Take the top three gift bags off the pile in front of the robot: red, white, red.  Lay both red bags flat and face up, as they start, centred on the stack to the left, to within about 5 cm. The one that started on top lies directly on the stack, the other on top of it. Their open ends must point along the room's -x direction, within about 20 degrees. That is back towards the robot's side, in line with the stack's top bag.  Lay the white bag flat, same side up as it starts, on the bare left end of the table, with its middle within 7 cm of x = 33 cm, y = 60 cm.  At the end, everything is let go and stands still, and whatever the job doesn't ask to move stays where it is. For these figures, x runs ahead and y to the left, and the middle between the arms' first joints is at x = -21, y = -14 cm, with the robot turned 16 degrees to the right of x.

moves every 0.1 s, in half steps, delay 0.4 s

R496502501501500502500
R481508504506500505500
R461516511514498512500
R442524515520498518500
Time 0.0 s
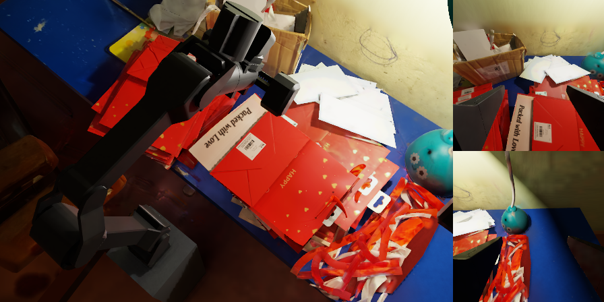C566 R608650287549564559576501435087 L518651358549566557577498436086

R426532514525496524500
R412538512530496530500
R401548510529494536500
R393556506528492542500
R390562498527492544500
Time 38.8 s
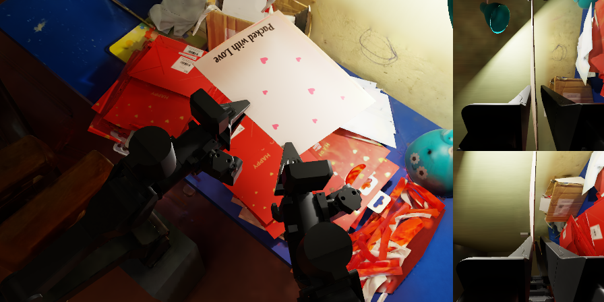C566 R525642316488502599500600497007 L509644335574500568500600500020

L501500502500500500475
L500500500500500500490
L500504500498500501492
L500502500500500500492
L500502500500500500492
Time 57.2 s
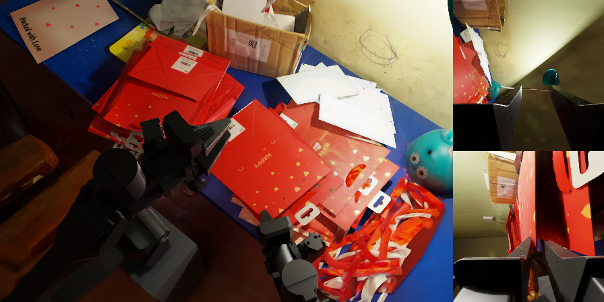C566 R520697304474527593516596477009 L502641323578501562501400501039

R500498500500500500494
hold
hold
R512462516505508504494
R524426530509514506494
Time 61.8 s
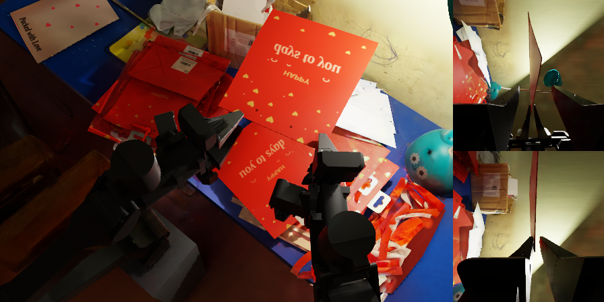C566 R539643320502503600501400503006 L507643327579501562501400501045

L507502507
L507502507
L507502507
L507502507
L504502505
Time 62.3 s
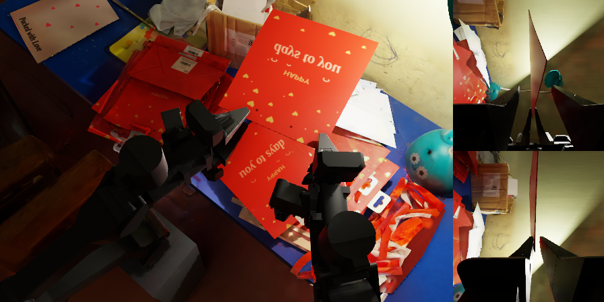C566 R539643320502503600501400503006 L509643329579501562501400501045

L504502505498500501478
L506502505500500500478
L507500507500500500490
L507500507500500500509
L507500507
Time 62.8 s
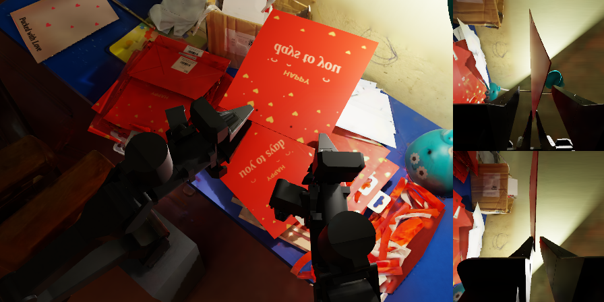C566 R539643320502503600501400503006 L511644330579501562501400501039

L505498504
L502498503500500500476
L501502502500500500476
L498500501500498500490
L500500500500498500493
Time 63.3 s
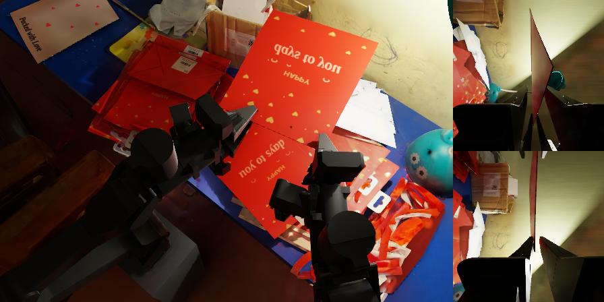C566 R539643320502503600500400503006 L513644331579502562501400501023

L500500500500500500493
L501502502500500500493
hold
hold
hold
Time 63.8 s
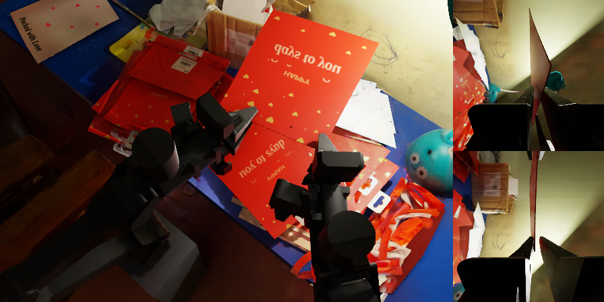C566 R539643320502503600500400503006 L513643331579501562501400501007

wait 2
R500502497500500500540
R500500497500500500540
R501500487500500500540
R500502480500500500540
R499500478500500500530
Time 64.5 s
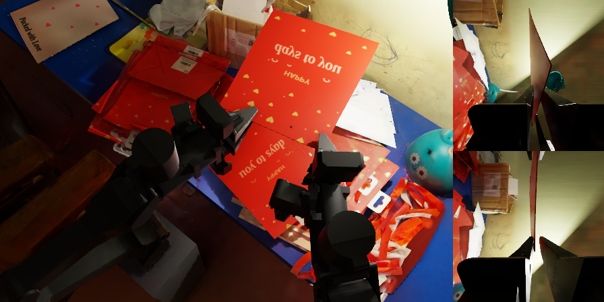C566 R539643320502503600500400503010 L513643332579501562500400501007

R500504480500500500518
R500504483
R501504484
R499502486
R499502486
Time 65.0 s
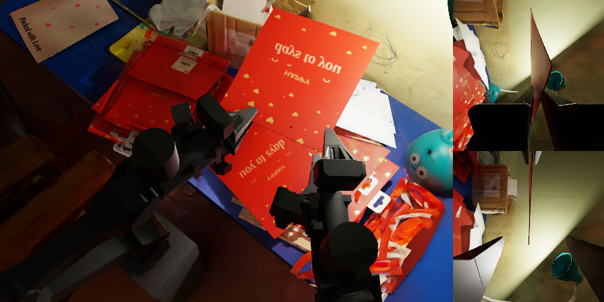C566 R539642316502502600500400502084 L513644332579501562501400501007

R499504488
R502504489
R501504492
R500502490
R502502489
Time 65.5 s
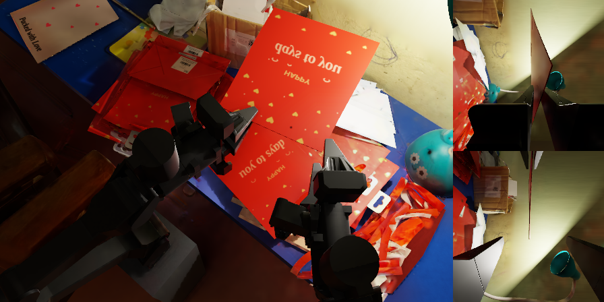C566 R539642313501502600501400502084 L513644332579501562501400501007

R500502490
R499500491
R501500492
R500504490
R501504492
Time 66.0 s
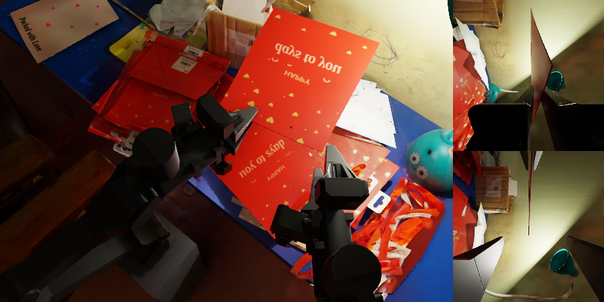C566 R539642310501502600501400502084 L513644332579501562501400501007

R500500490
R500502493
R499502496 L499500498534500530493
L498500501570500558493
L500498500589500571493
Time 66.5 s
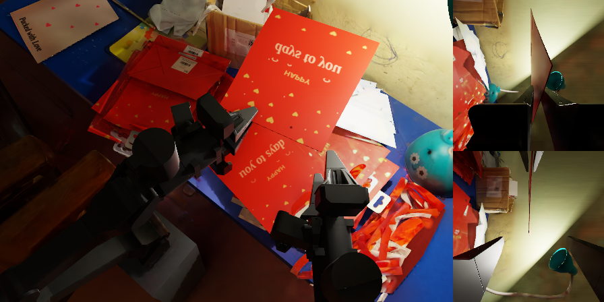C566 R539642308501502600501400502084 L513644332579501562501400501007

L500500500588500570493
L502502499586500571493
L498502501586500571493
L500502500586500571493
L500502500586500571493
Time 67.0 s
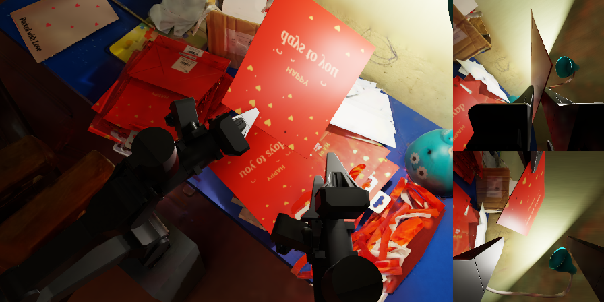C566 R539642307501502600500400502084 L513644331579501562535417457007

L500500500586500571493
L498500501586498571493
L500498500588500570493
L500500500589500571493
L500502500587500573493
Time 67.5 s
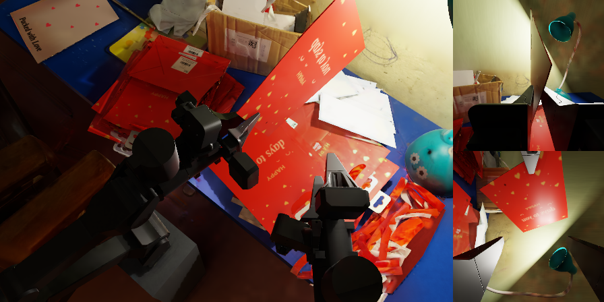C566 R539642307501502600500400502084 L513644332578501562562500422007

L500502500586500571493
L498500501586500571493
L500500500586500571493
L502500499552500541493
L500500500517500513493
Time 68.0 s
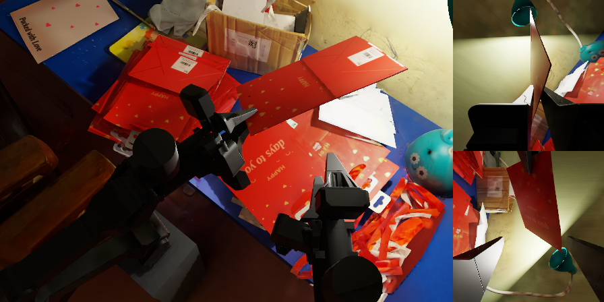C566 R539642307501502600500400502084 L513644332578501562534583456007

hold
hold
hold
L492504506501496502493
L472514523500484500493
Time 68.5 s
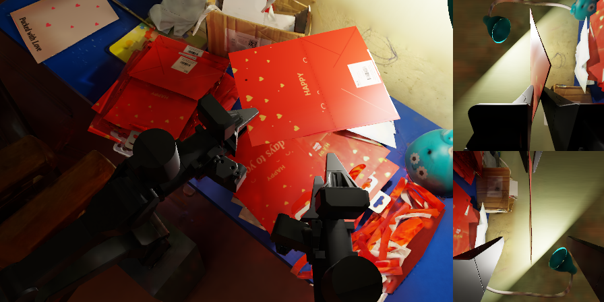C566 R539642307501502600500400502084 L513644332578501562500600499007

L445526543500468500493
L418538554500456500493
L395544559500446500493
L381554557498438501493
L371554547500436500493
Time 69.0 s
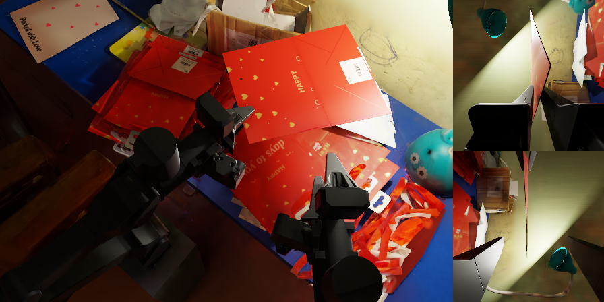C566 R539642307501502600500400502084 L510647335574503568498600498007

L370552535502436499493
L379550521500442500493
L397544511500450500493
L419532504500462500493
L451520501500476500493
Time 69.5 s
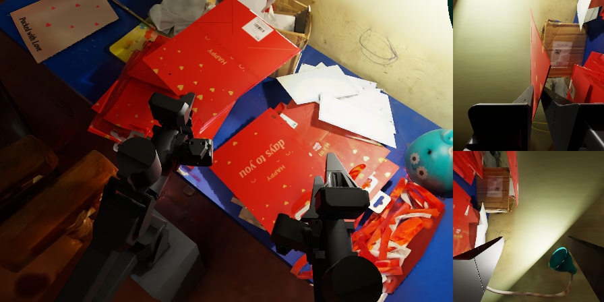C566 R539642307501502600500400502084 L481659349532503595499600497007

L480506500500490500493
hold
hold
hold
hold
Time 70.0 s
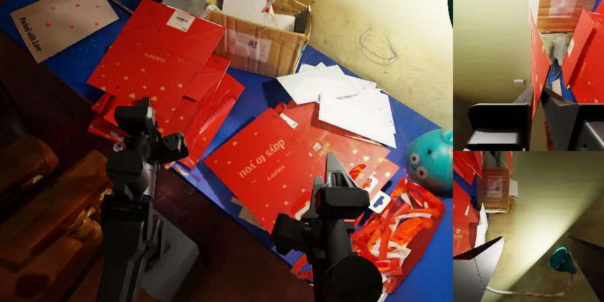C566 R539642307501502600500400502084 L461666351498501600500600499007

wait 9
L500512500494500502493
L500524500485500506493
L500534500481500509493
L499528498484500509493
L500528500485500506493
L500530500483500507493
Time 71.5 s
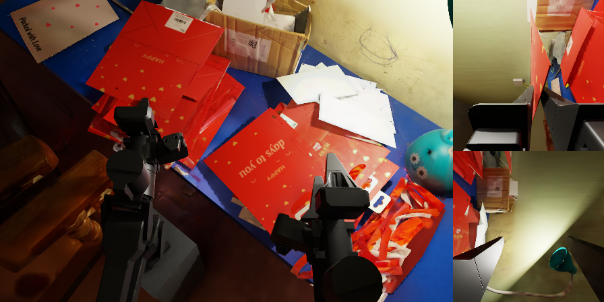C566 R539642307501502600500400502084 L461667351498504600499600496007

L497532500481498509493
L497526500485498506493
L500524500488500504509
L500526500490500500500
L499530498491500501500
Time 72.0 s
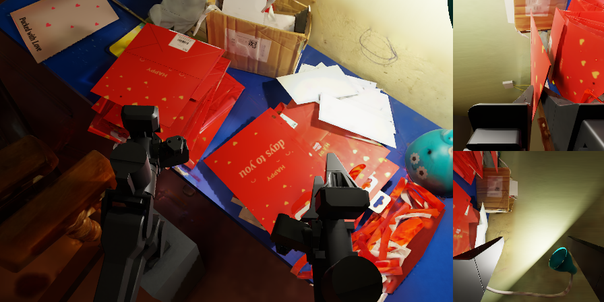C566 R539642307501502600500400502084 L461674351498518598492598482007

L498530497490498500514
L500532497489498498500
L500524497490500497496
L498526497489500495490
L496528495486498495500
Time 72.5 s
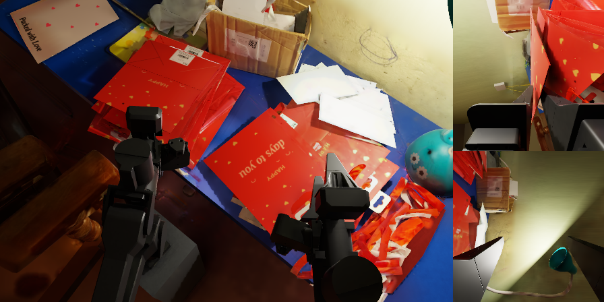C566 R539642307501502600500400502084 L461681350497527596490596473011

L499526496488498497500
L498526494486498495505
L497530492483498493500
L498526494483498493500
L501524494483498493500
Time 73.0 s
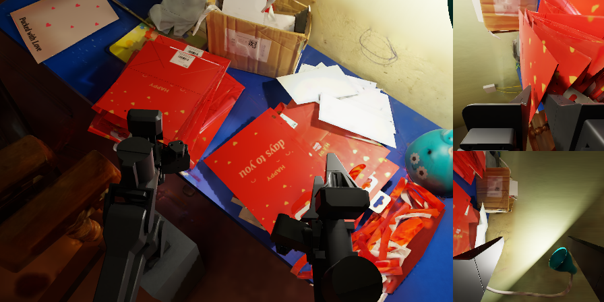C566 R539642307501502600500400502084 L461687349497536593493593464013

L500528493479498491500
L500526493480498492500
L501510484485500496520
L501502474487500499519
L500498470487500499510
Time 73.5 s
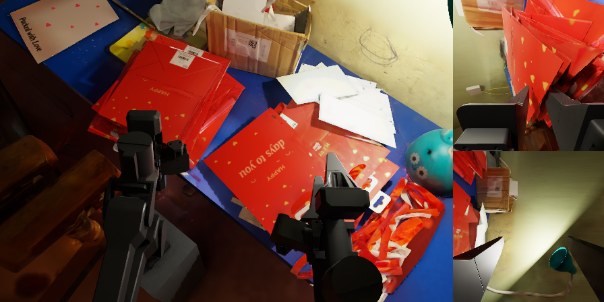C566 R539642307501502600500400502084 L460693348498549587499587451019

L500496470487500499500
L500494470487500499500
L500496473490498500500
L501454487503500500500
L499410498513500501500
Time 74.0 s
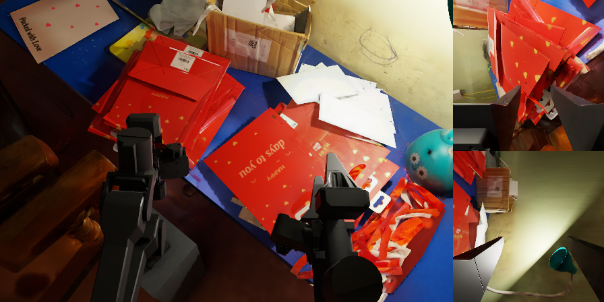C566 R539642307501502600500400502084 L460695342499562579501579438040

L498386504520500500500
L500388503520500500500
L498436501510498500500
L500480500
L500504500
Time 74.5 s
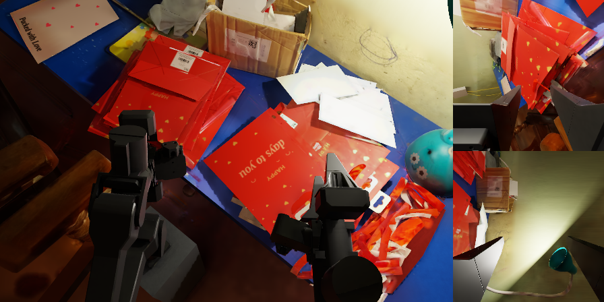C566 R539642307501502600500400502084 L460682339499559581502581441040

hold
hold
hold
hold
hold
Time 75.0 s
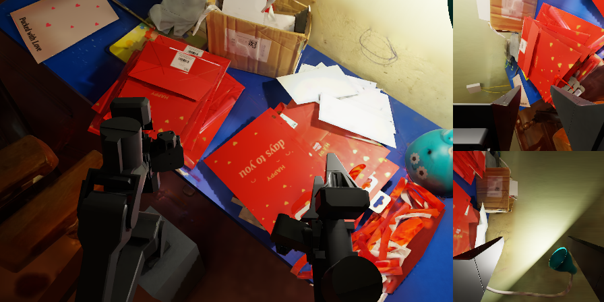C566 R539642307501502600500400502084 L460670339498553585502585447040

hold
hold
hold
hold
hold
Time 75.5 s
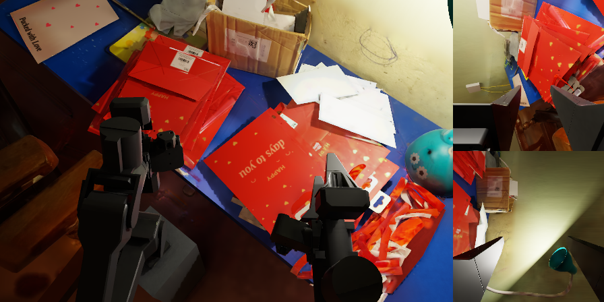C566 R539642307501502600500400502084 L460671339498553585502585447040

hold
hold
hold
hold
hold
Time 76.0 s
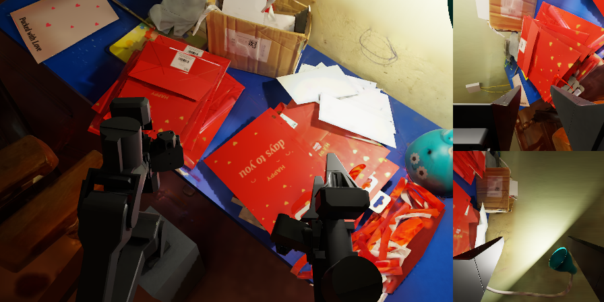C566 R539642307501502600500400502084 L460671339498554584502584447040

done
